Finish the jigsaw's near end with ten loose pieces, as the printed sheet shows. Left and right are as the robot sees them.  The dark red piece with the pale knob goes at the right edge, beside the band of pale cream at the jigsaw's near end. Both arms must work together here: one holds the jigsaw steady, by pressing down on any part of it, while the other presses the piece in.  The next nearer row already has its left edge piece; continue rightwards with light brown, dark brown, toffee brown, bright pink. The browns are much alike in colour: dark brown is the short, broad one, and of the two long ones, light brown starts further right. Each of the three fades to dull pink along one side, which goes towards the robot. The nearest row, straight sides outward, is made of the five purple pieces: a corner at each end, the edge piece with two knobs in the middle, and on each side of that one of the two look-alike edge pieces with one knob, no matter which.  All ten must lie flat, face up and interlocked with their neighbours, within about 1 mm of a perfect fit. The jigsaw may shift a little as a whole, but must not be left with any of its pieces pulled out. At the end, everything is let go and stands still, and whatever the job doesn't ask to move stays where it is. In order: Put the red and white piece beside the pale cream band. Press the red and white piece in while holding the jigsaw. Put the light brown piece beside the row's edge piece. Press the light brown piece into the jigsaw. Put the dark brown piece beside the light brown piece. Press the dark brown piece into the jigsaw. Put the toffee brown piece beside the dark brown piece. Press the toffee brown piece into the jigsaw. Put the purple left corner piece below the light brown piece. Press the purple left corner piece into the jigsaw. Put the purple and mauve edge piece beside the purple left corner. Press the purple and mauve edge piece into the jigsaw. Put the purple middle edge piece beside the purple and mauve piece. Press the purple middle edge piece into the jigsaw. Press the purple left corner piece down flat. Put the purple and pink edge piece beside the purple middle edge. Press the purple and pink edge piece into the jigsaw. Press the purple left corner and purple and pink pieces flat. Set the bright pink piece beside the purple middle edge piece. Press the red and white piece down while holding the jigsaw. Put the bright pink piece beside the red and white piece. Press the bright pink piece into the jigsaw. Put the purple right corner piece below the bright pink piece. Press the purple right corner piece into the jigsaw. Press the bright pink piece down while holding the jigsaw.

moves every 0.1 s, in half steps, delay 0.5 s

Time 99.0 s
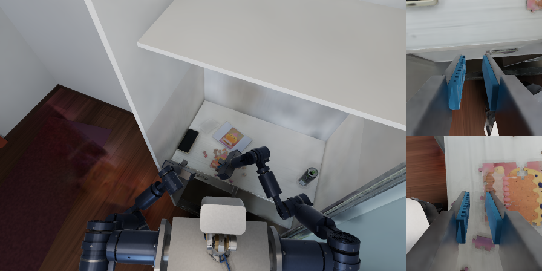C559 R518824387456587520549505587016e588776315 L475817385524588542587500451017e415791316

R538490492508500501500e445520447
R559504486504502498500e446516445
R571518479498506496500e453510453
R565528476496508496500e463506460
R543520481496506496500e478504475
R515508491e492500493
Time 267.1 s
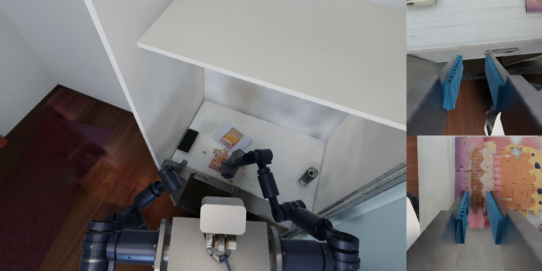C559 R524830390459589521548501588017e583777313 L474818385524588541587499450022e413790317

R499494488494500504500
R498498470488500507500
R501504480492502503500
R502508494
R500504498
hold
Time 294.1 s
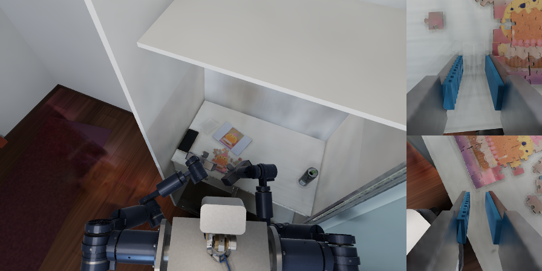C559 R531821379470589534576501564016e569783292 L503829402524588542588499452022e434779326

hold
L500502500502498500500
L500506500
L500506498
hold
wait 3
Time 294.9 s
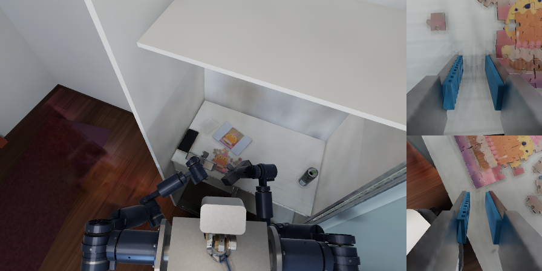C559 R531821379470589534576501564016e569783292 L503830403523587543588500453022e434779326

hold
L502502500502500500506
L500502500502498502506
hold
hold
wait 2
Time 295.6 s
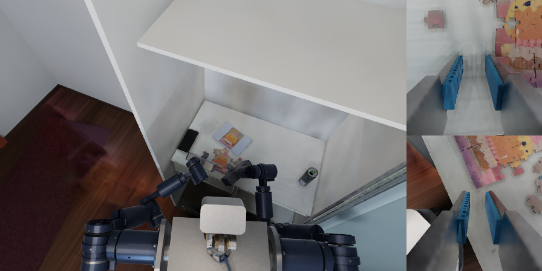C559 R531821379470589534576501564016e569783292 L503830402523587543588500453024e434780325

hold
hold
L500500500500500500505
L500500500500500500505
hold
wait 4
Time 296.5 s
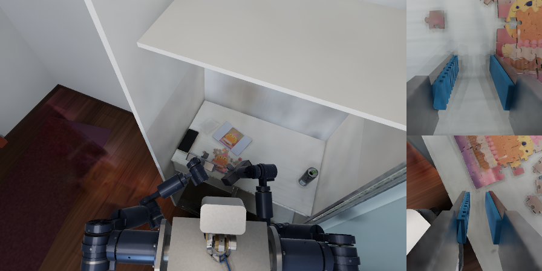C559 R531821379470589534576501564016e569783292 L503830402522587544589501453032e434780325

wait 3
R492504506504488502500
R487508515506476504500
R481510523506464508500
R478512527509456509500e553504547
R479510523505462512500e549500547
R483510519501468512500
R491514515497480508500
R493514508495490508500
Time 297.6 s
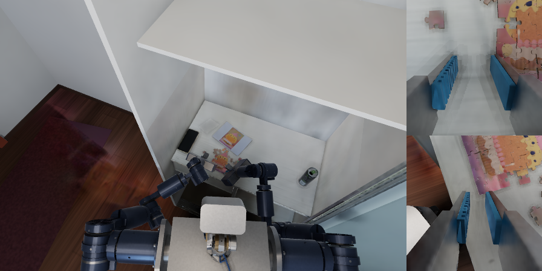C559 R528823380463587532567501575016e571783294 L503830402522587544589501453032e434780325

R496510504496494504500
R500508502
R500504502
hold
hold
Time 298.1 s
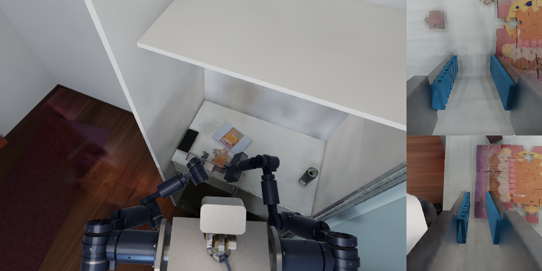C559 R524826385447583520542505591016e580782305 L503830402522587544589501453032e434780325

hold
R502502502500498502500
R504506504502496502500
R504506504
hold
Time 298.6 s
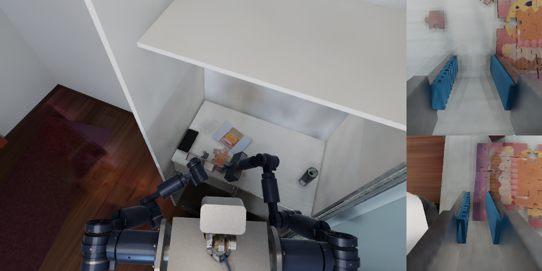C559 R524828385446582518541507591016e581781306 L503830402522587544589501453032e434780325

hold
hold
hold
hold
hold
R500504500
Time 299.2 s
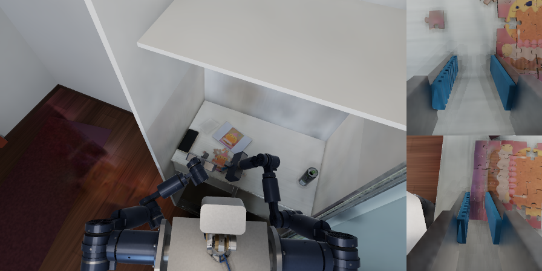C559 R524829386445582518539506592016e581781307 L503830402522587544589501453032e434780325

R500504500
R500502498
hold
R500502500
hold
R502502500
hold
hold
R500502500
R500504498
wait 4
R500502500 L500500500500500500505
L502500500500500500505
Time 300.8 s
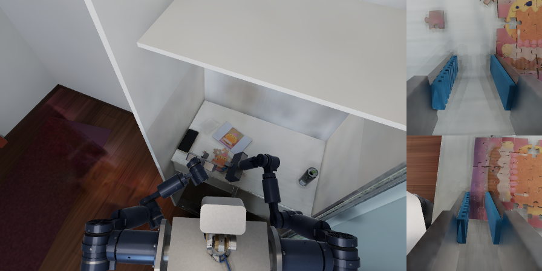C559 R524830386445582518539506592016e582782306 L503830402522587544589501453032e434780325

hold
hold
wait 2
R500502500
hold
hold
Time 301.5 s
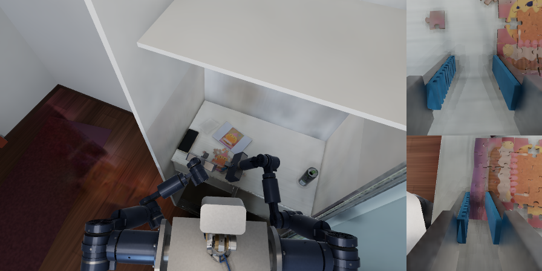C559 R524830386445582518539506592016e582782306 L503830402522587544589501454037e434780325

hold
L500500500500500500506
L500500500500500500506
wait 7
R502502500
hold
hold
hold
L500500500500500500488
L500500500500500500488
hold
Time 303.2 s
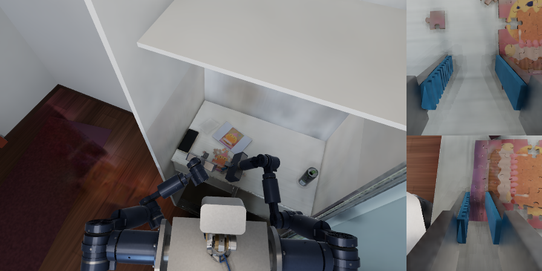C559 R524830386445581518539506592016e582782306 L503830402522587544589502454042e434780325

hold
hold
hold
hold
hold
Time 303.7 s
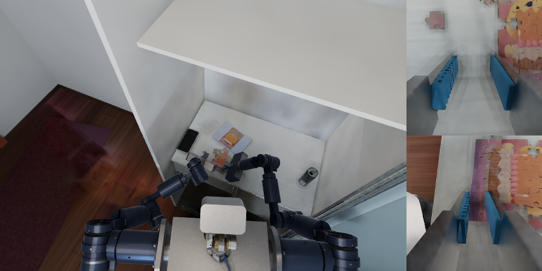C559 R524830386445581518539506592016e582782306 L503830402522587544589501454032e434780325

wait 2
R498494504 L502494504
R497486508502500500500 L504486508502500498500
R504478500506512496500 L486476495
R511474485507524490500 L467472482500502498500
R518478475501536488500 L442476466
R524484468493546486500 L421480455498504500500
R518484473493540490500 L415482451
R517484479496530492500 L417476451498502500500
R511488483496522494500 L435478462
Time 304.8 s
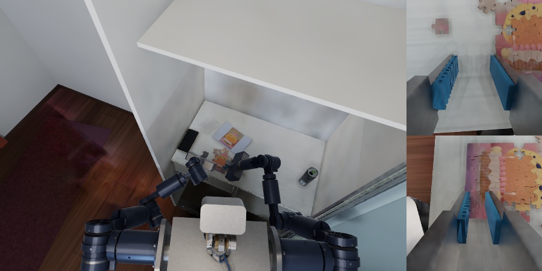C559 R526827387449582524546502589016e580783304 L502826402523586545588500453032e432781325

R509490489496516496500e506502500 L452486473500502502500
R504494494498508500500e518506507 L465490478
L473490484
L486496493
hold
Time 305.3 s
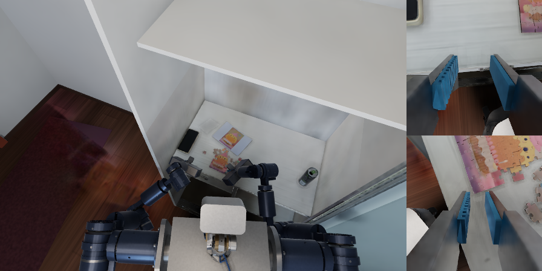C559 R531823380468588535573500568016e573785293 L482820390525587543587500451032e418789319

Le508502496
Le510502495
hold
hold
hold
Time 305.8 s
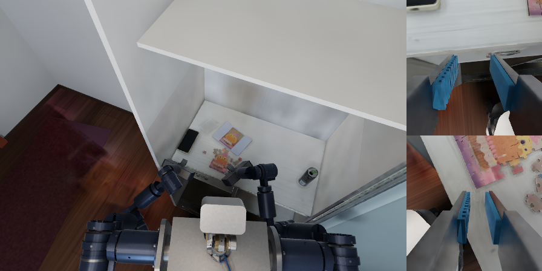C559 R531822378470589535577501564016e574785293 L474817386524587543587500450032e413791317

hold
hold
hold
hold
hold
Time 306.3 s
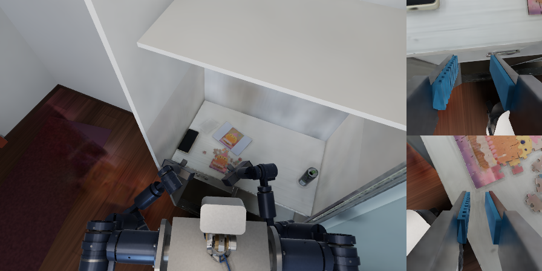C559 R531822378470589535577501564016e574785293 L474817386525587543587500450032e413791316

hold
hold
hold
hold
hold
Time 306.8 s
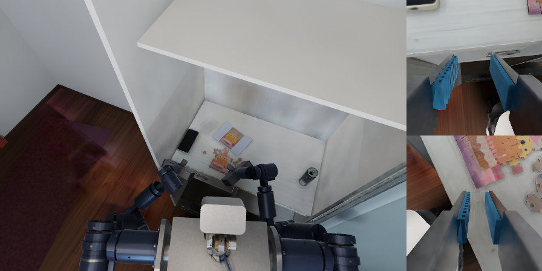C559 R531822378470589535577501564016e574785293 L474817386525587543587500450032e414791316

done
